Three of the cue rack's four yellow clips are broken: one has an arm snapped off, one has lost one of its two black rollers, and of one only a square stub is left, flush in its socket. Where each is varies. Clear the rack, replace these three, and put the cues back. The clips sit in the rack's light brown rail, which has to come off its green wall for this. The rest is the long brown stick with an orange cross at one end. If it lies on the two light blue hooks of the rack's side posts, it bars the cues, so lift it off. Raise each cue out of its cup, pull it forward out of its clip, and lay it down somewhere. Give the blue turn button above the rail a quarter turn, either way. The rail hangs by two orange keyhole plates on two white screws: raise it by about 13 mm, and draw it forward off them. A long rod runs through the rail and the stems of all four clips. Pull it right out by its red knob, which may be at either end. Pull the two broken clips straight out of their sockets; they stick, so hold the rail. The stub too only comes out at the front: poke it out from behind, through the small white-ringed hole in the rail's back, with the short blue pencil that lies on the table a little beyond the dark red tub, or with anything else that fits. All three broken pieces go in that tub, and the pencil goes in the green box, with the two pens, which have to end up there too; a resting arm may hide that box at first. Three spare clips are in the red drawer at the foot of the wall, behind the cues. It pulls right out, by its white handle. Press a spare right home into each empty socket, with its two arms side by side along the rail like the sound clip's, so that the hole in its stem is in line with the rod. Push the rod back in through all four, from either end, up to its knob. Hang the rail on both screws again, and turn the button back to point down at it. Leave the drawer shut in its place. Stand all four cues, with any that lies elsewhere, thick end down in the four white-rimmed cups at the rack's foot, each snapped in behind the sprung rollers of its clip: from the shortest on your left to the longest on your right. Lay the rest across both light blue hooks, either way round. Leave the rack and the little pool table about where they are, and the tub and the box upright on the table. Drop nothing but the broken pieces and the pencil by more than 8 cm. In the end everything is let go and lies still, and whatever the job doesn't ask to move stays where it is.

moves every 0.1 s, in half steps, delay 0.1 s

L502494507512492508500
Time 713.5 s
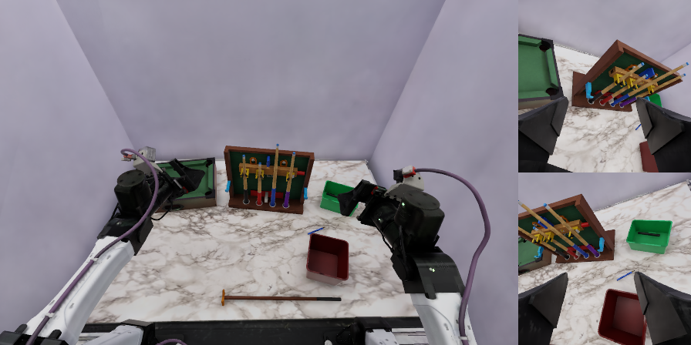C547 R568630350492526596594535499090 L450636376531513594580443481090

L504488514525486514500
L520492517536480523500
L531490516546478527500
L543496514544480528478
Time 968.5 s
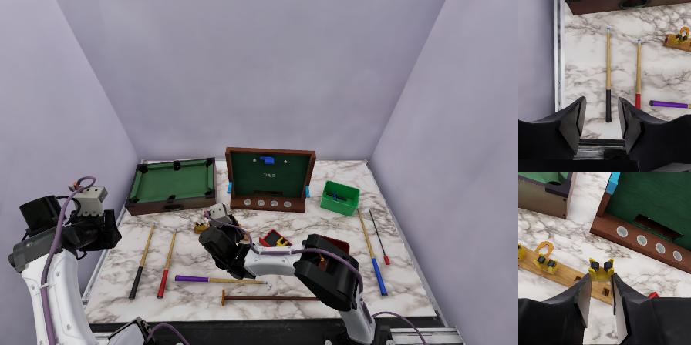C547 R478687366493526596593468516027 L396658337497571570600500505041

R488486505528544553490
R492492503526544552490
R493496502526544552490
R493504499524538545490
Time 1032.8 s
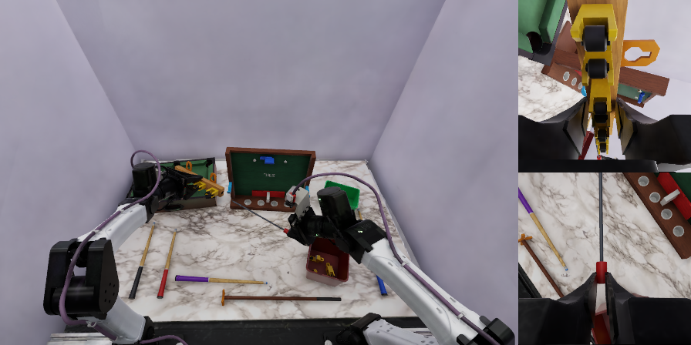C547 R524664343433559545557502582013 L449664393547539579519408534032

R492488501506496502490 L513498506513504498490
R493488502506496502490 L512496508511504499490
R493488502506496502490 L514496505511504499490
R493488502506496502490 L519496503511504499490
R493490502504496501490 L523496499511504499490
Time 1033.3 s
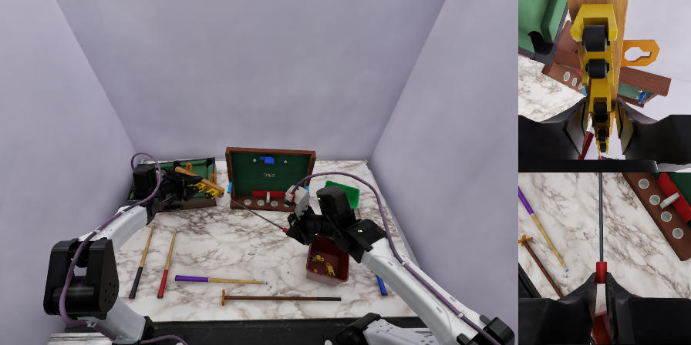C547 R524664343432558545556501583013 L449665393547539579519408534032

R494490500 L527494497511504499490
R496492502 L521488500514504499490
L516482503516504500490
L510476506517504499490
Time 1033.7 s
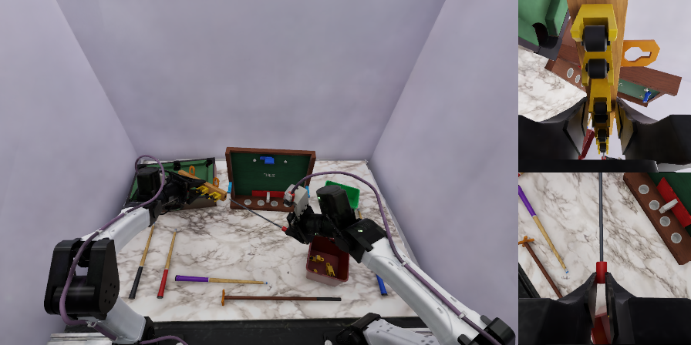C547 R523662344431557545555500584013 L451668391548541577519409537032

L509474508517502499490
L509474508517502499490
L509474508517502499490
L509474508517502499490
L506472508517502499490
L505470510517502499490
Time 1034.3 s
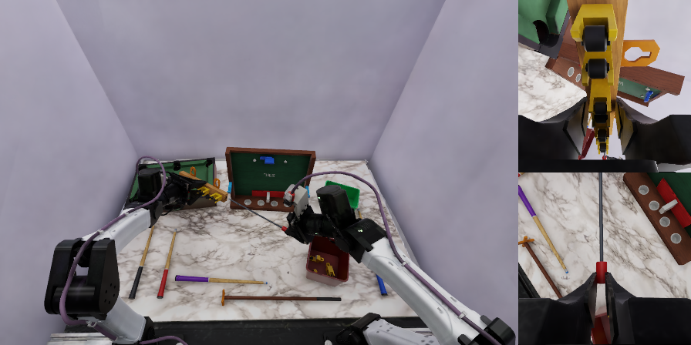C547 R523662344431557545555500584013 L452668391549541577519409536032

L502472510516502500490
L502478507513502501490
L500486503508502499490
L500492500
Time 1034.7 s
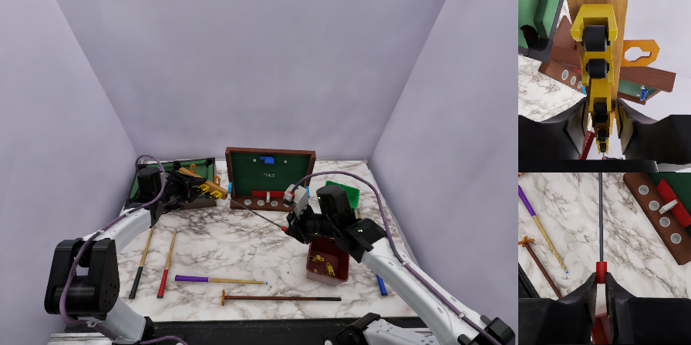C547 R523662344431557545555500584013 L452665392549536580519407531032

hold
hold
L500504497
L500504497
